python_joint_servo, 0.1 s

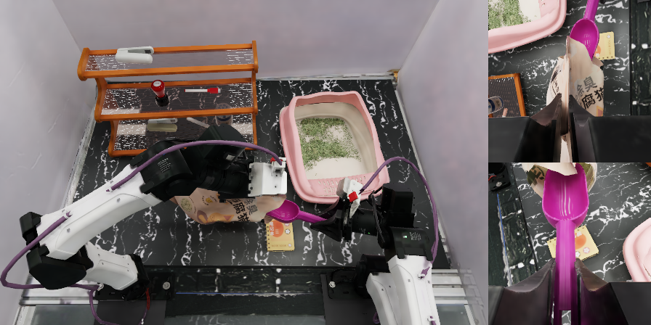R joints -4 28 24 -44 -70 -36, 128 -165 151, 30 91 -28, 92 -35 -15, 21. L joints -61 80 93 -59 10 35, 154 -1 289, 18 -68 -71, -95 6 -30, 6. Camera -166 10 934, 51 1 -86, 0 -100 -1
right.servo_j([-0.075, 0.481, 0.422, -0.774, -1.215, -0.626])
right.gripper.move(0.021)
left.servo_j([-1.073, 1.393, 1.623, -1.032, 0.170, 0.610])
left.gripper.move(0.006)

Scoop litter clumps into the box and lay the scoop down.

right.servo_j([-0.144, 0.612, 0.547, -1.034, -1.240, -0.935])
right.gripper.move(0.000)
left.servo_j([-0.997, 1.312, 1.533, -0.994, 0.250, 0.587])
left.gripper.move(0.000)
